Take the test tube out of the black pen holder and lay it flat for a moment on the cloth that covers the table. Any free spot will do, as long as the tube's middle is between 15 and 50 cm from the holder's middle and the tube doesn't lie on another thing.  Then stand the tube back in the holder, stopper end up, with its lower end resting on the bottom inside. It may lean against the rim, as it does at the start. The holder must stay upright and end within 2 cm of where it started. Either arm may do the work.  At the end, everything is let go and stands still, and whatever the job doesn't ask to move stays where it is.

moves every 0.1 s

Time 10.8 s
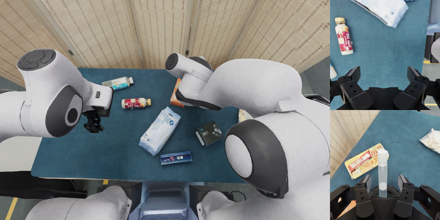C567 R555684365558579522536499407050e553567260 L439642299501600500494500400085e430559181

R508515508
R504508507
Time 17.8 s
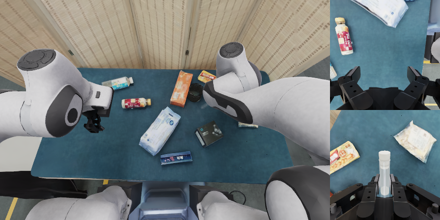C567 R577674340526596507540496409018e559554234 L439642299501600500494500400085e430559181

R526518406492493522490
R525519408492493522490
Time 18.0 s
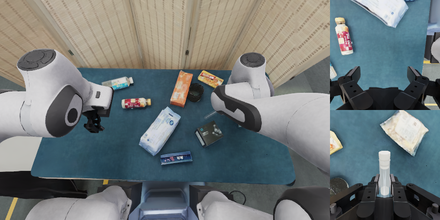C567 R581678326514599502543496410018e560552227 L439642299501600500494500400085e430559181

R524519410492493522490
R524525414493493522490
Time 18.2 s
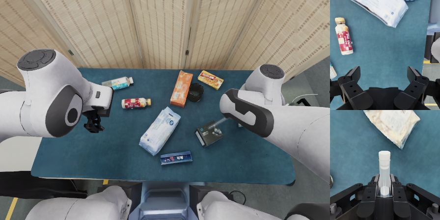C567 R585682313502600497545497411018e560551222 L439642299501600500494500400085e430559181

R523530417492493522490
R518545432494494518490
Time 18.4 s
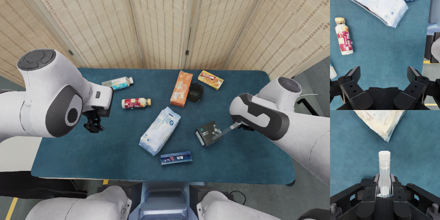C567 R589687301490599493547498412018e561551220 L439642299501600500494500400085e430559181

R513557446495495514490
R506561468497496508490
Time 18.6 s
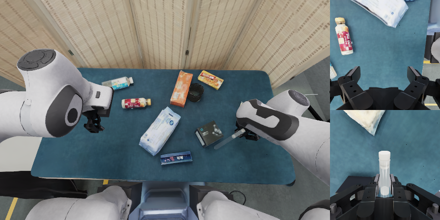C567 R590694292483598491549500413018e564551222 L439642299501600500494500400085e430559181

R503563485498497504490
R502556496499497501490
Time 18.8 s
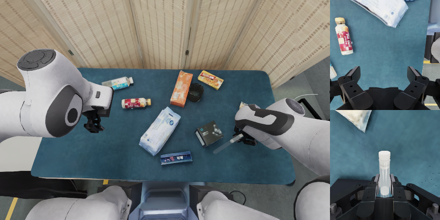C567 R590702289481598490549500413018e566553228 L439642299501600500494500400085e430559181

R502548502
R501536505
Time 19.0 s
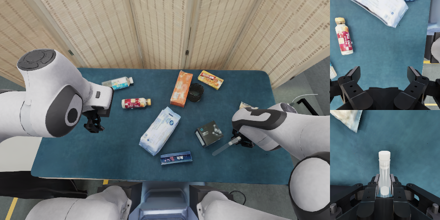C567 R591709288480597489549500413018e568555235 L439642299501600500494500400085e430559181

R500526508
R500515509
